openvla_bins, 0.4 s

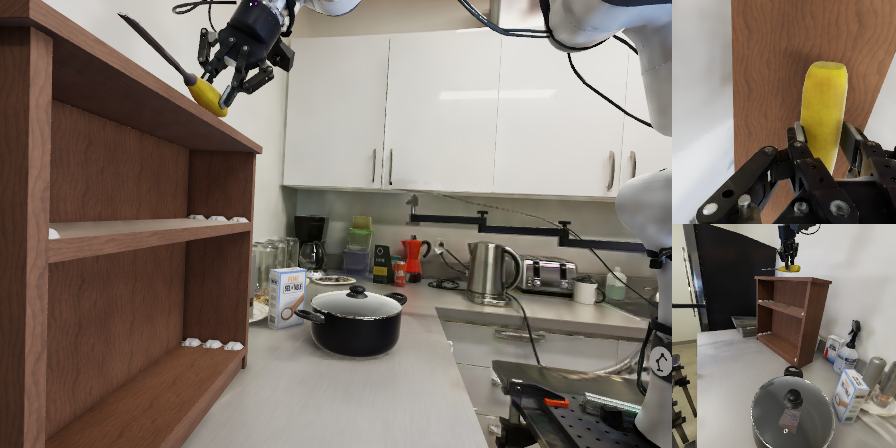R -202 -212 532, -49 87 -11, 87 50 7, 35. Camera 354, 5 -100 -4

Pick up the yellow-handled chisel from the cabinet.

173 130 126 125 141 123 1
